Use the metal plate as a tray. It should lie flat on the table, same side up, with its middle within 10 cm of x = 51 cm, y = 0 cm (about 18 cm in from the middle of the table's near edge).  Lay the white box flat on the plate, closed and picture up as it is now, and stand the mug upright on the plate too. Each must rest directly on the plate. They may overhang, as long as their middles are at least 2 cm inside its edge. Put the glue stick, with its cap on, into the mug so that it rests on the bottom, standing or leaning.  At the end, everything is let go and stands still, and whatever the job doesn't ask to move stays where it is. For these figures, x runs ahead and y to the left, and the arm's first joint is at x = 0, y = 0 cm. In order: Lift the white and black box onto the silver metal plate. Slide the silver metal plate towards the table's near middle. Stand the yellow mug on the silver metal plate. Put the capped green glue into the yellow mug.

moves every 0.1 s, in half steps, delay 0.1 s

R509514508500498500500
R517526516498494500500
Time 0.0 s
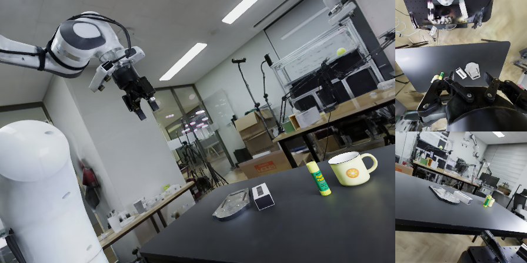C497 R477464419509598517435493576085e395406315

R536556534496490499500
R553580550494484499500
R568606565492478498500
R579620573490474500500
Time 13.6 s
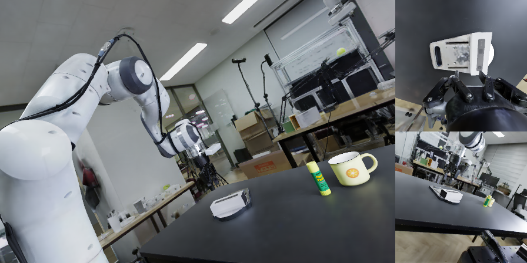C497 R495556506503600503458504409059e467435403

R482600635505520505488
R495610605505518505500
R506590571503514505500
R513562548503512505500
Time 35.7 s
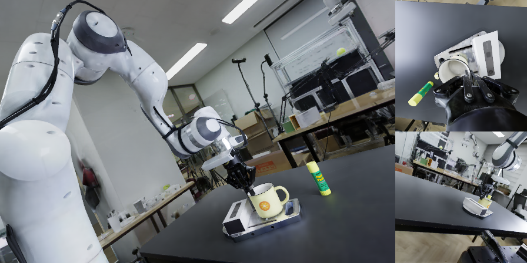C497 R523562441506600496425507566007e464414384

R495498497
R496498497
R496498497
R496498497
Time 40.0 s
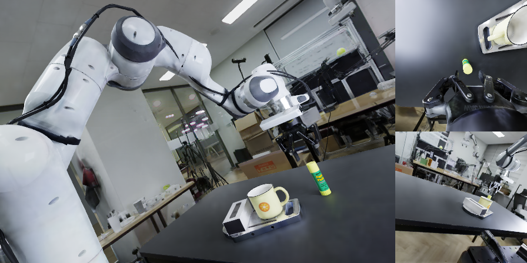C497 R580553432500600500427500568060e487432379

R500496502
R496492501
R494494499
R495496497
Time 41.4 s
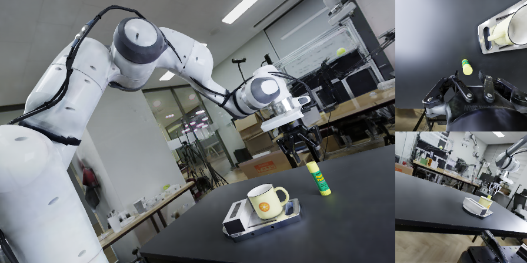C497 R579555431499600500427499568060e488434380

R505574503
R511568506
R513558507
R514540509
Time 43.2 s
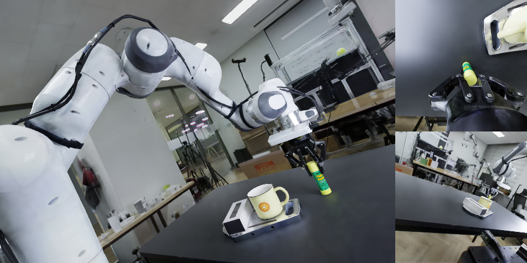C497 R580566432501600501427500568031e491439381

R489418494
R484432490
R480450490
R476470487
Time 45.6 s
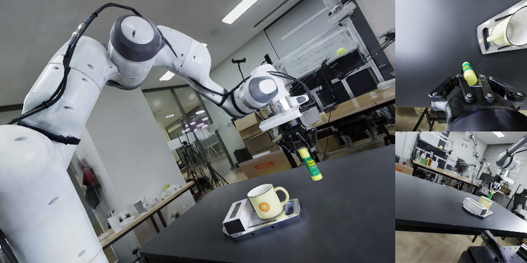C497 R579551432500600501427500568031e486430379

R372394498
R336416495
R316436493
R310456489
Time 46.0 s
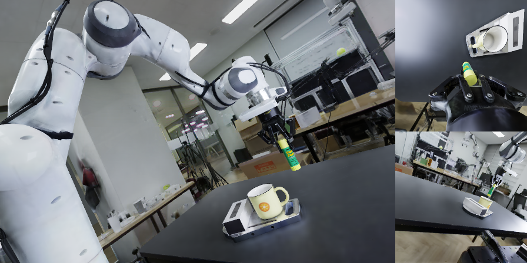C497 R565538434499600500426499567031e476418376

R315468488
R340488485
R364502484499504494490
R413512484499504494490
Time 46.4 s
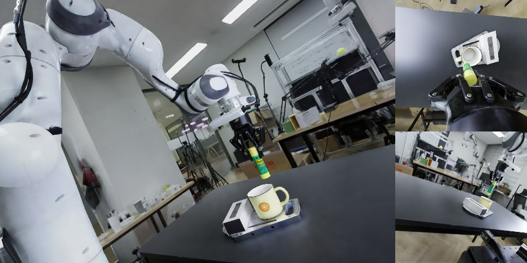C497 R539534435497600500426498567031e462406372

R452518484499502494490
R484512487501502494490
R500506492501502494490
R505498495501502494490
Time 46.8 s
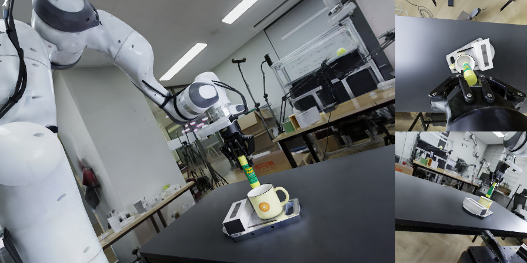C497 R530537434497600500427498568031e457403370

R507496497501502494490
R507494497499502494490
R507494495
R505496495
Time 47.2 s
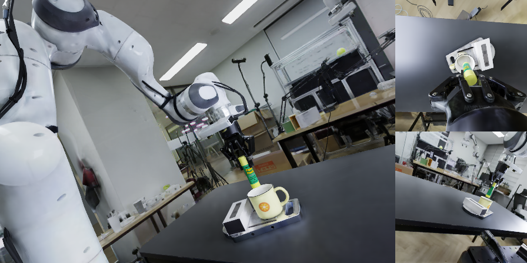C497 R530537434498600500427499568031e457403370

R503496496
hold
hold
hold
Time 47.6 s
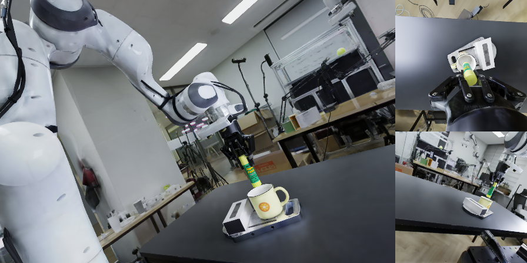C497 R531536433500600500427500569031e457403370

hold
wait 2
R500518500
R500534500
R500562500
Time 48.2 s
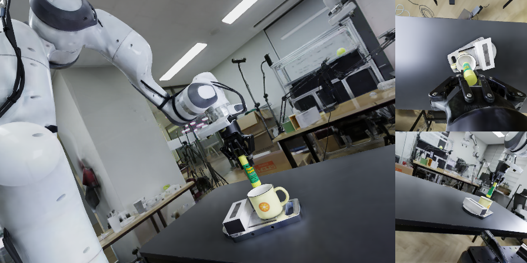C497 R530536433500600500427500569031e457403370

R502586502
R503600505
R505604505
R507592507
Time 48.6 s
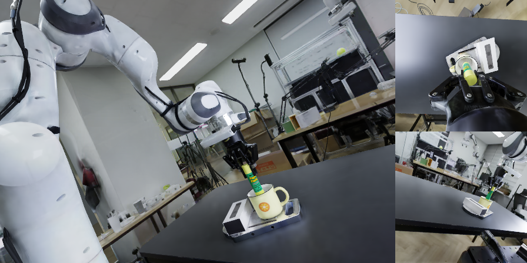C497 R530544432501600500427500568031e460405372

R509580508
R511562508
R512548511
R514532511
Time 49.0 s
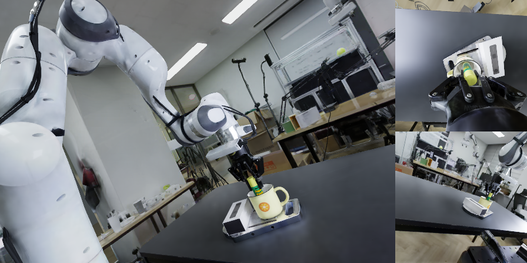C497 R529556432500600500427500568031e465410376

R514522511
R514516511
R514514511
R514514511
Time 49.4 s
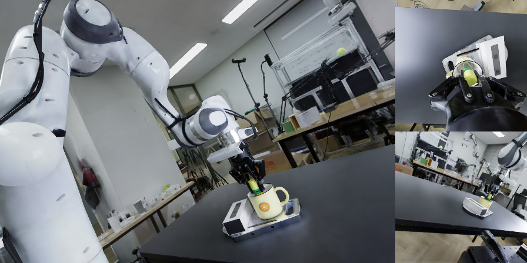C497 R529558432500600500427500568031e466411377

R514514511
R513512509
R509510506
R504506503
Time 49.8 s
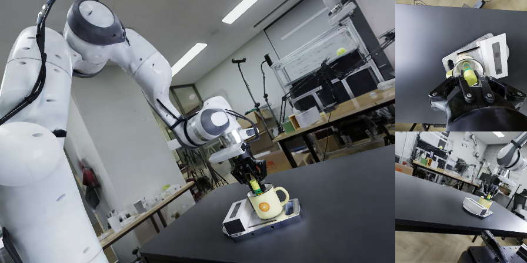C497 R530559433500600500427500569031e467412378

hold
hold
R497498495
R497498495
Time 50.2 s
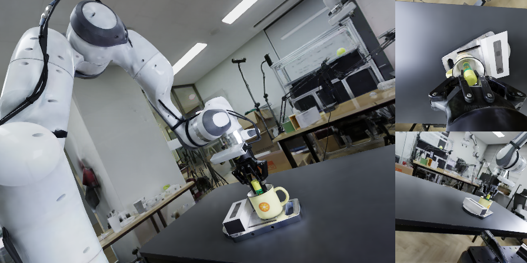C497 R531560434500600500427500569031e468413379

R497498495
R497498495
R497498495
R497498495
R497498495
R497498495
R497498495500500500514
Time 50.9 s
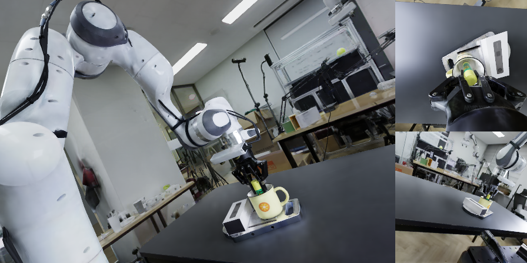C497 R531560434500600500427500568031e468413379

R496498497500500500513
R495498495500500500513
R495498497502500500506
R495488497
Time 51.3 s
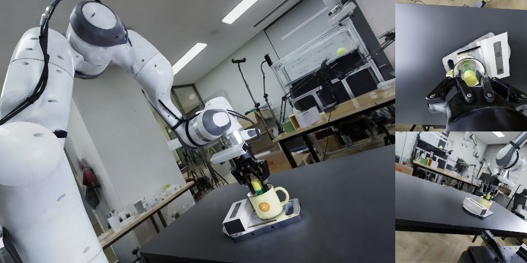C497 R531560433500600499427500569044e468413379

R493478496
R494450499
R494426499
R496400499
R496382499
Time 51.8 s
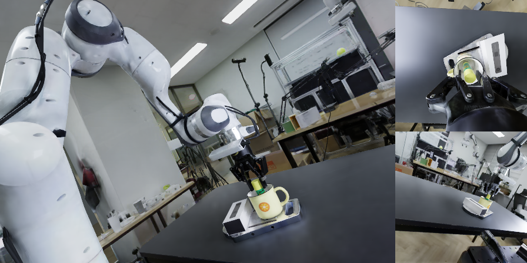C497 R531555433500600499427501569044e466411377

R494380501
R494386501
R494410501
R492432500
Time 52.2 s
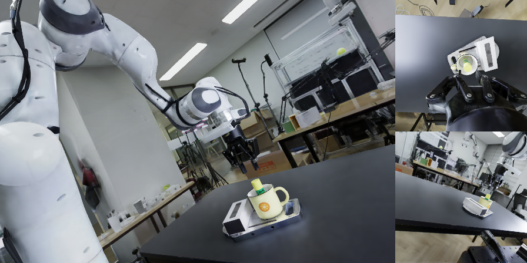C497 R531539433500600499427501569044e459405371

R493462503
R493482503
R493494503
R495498503
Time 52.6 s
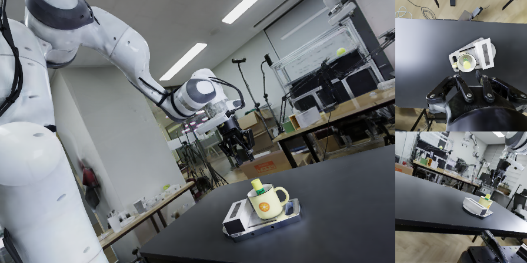C497 R531533433501600498427501569044e456402368

R495498505
R495498505
R495498505
R495498505
R497498504
hold
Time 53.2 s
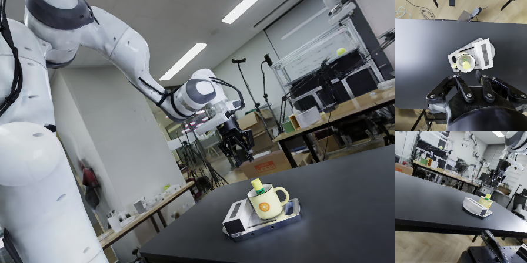C497 R531533433500600499428501569044e456402368

hold
hold
hold
hold
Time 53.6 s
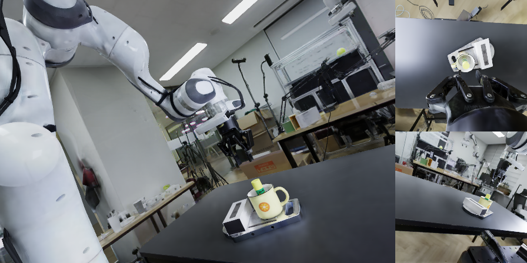C497 R530532433500600500427500569044e455402368

hold
hold
hold
hold
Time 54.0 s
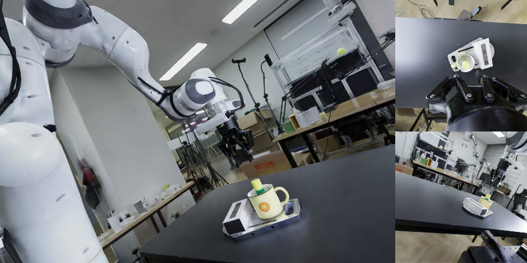C497 R530532433500600500427500569044e455402368

hold
hold
hold
hold
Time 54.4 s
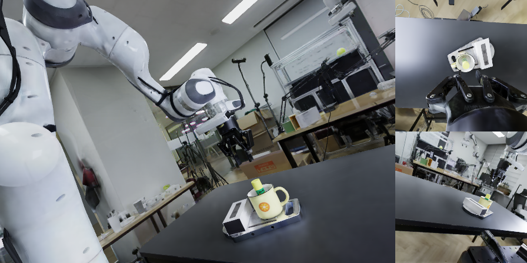C497 R530532433500600500427500569044e455402368

hold
hold
hold
hold
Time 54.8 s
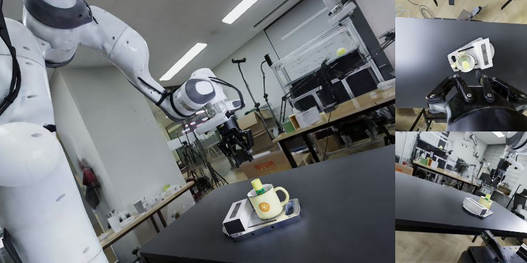C497 R530532433500600500427500569044e455402368

done
